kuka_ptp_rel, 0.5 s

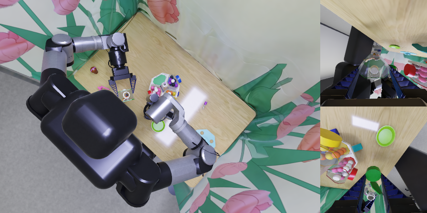R joints -53 -40 53 -130 -66 94 70, 212 -24 152, -5 18 -98, -95 -32 -1, 44. L joints -35 54 -50 -74 128 91 14, 186 129 129, -56 -73 -39, 83 -50 -25, 82. Camera 157 -153 1235, 9 8 -99, 68 -73 0

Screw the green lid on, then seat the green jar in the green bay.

R: PTP_REL {A1 -8.69, A2 5.70, A3 2.84, A4 3.85, A5 -4.58, A6 -2.15, A7 -0.70}
R: GRIP(0.0)
L: PTP_REL {A1 -1.26, A2 0.82, A3 -2.43, A4 0.02, A5 1.63, A6 -1.09, A7 0.96}
L: GRIP(41.6)
